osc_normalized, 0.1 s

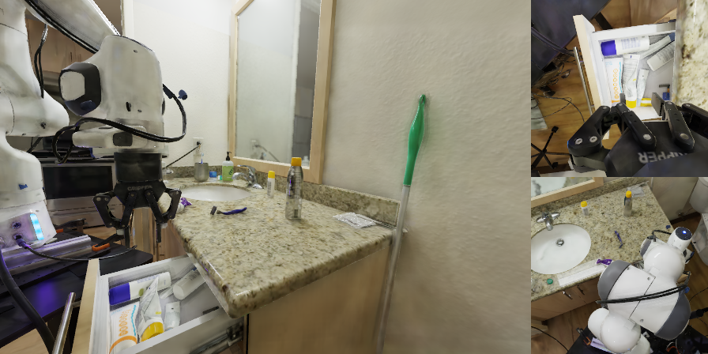R 463 14 45, 1 1 -100, 62 79 2, 43. Camera 819 -257 229, -38 92 -15, 92 38 4

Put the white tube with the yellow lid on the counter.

[0.006, 0.001, -0.111, 0.000, 0.000, 0.000, -0.05]
